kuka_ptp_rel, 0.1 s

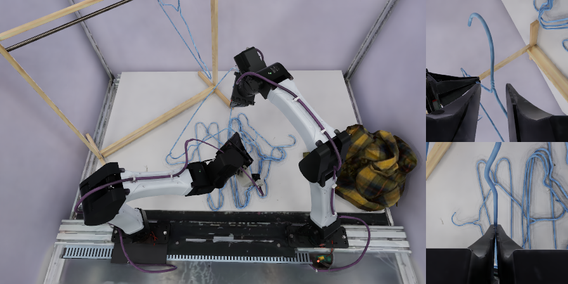R joints 33 117 126 -64 1 41, 401 -15 243, 48 31 -82, -3 -93 -37, 3. L joints -67 86 51 6 -34 96, 276 -21 204, 79 -45 -42, -14 53 -84, 30. Camera -160 16 962, 49 4 -87, 3 -100 -3

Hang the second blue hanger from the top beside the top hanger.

R: PTP_REL {A1 0.07, A2 0.09, A3 0.24, A4 -0.14, A5 0.04, A6 0.05}
R: GRIP(0.0)
L: PTP_REL {A1 0.15, A2 0.48, A3 0.45, A4 0.02, A5 0.06, A6 0.08}
L: GRIP(31.0)
